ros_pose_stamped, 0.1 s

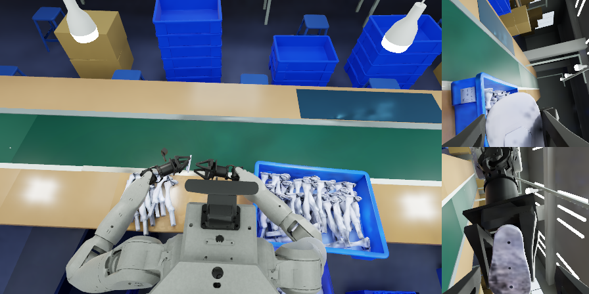R 482 131 363, 1 97 23, 12 -23 97, 61. L 523 183 362, 55 -83 -11, -16 -23 96, 47. Camera -98 -6 1460, 54 2 -84, 4 -100 0
right_pose: {position: {x: 0.4816, y: 0.1309, z: 0.3630}, orientation: {x: -0.040, y: -0.621, z: -0.782, w: 0.043}}
right_gripper: {position: 0.0611}
left_pose: {position: {x: 0.5234, y: 0.1827, z: 0.3616}, orientation: {x: 0.736, y: 0.118, z: 0.273, w: 0.608}}
left_gripper: {position: 0.0474}

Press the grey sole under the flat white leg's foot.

right_pose: {position: {x: 0.4802, y: 0.1320, z: 0.3602}, orientation: {x: -0.046, y: -0.622, z: -0.780, w: 0.045}}
right_gripper: {position: 0.0624}
left_pose: {position: {x: 0.5248, y: 0.1831, z: 0.3661}, orientation: {x: 0.733, y: 0.114, z: 0.279, w: 0.610}}
left_gripper: {position: 0.0031}
